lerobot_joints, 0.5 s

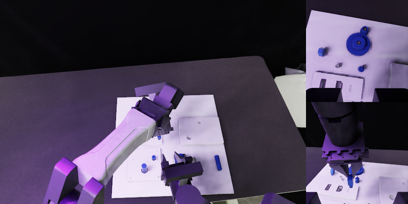R joints 48 89 14 69 42 4, 305 -74 88, 99 11 -8, 11 -99 -1, 35. L joints -40 124 108 -49 -18 -41, 395 -49 85, 52 -3 -86, 7 -99 7, 9. Camera 14 7 814, 57 -6 -82, -11 -99 0
{"right_j1.pos": 48.2, "right_j2.pos": 89.1, "right_j3.pos": 14.3, "right_j4.pos": 68.6, "right_j5.pos": 42.3, "right_j6.pos": 4.4, "right_grip.pos": 47, "left_j1.pos": -40.1, "left_j2.pos": 123.7, "left_j3.pos": 107.9, "left_j4.pos": -48.5, "left_j5.pos": -17.9, "left_j6.pos": -41.3, "left_grip.pos": 12}

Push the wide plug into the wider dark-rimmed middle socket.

{"right_j1.pos": 48.5, "right_j2.pos": 87.8, "right_j3.pos": 14.7, "right_j4.pos": 66.3, "right_j5.pos": 43.0, "right_j6.pos": 5.0, "right_grip.pos": 47, "left_j1.pos": -29.8, "left_j2.pos": 122.5, "left_j3.pos": 98.8, "left_j4.pos": -37.9, "left_j5.pos": -1.9, "left_j6.pos": -29.2, "left_grip.pos": 0}
